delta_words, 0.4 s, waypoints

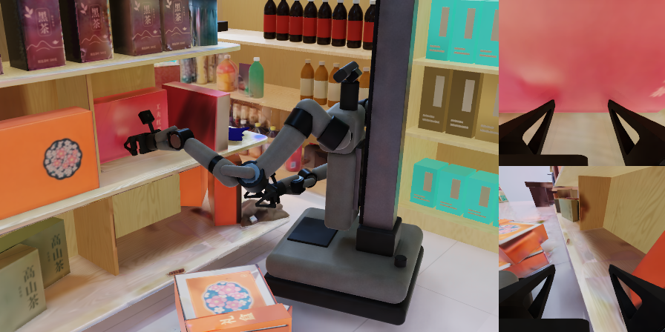R 11 834 1910, -86 19 -47, -47 1 88, 89. L -401 595 1870, -72 25 65, 67 0 74, 89. Base. Camera 1002, 0 34 94, 100 0 0

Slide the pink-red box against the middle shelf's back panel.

R right 0 open 1 L right 13 down 8 near 25 cw 1 tipright 1 open 1 B500500499
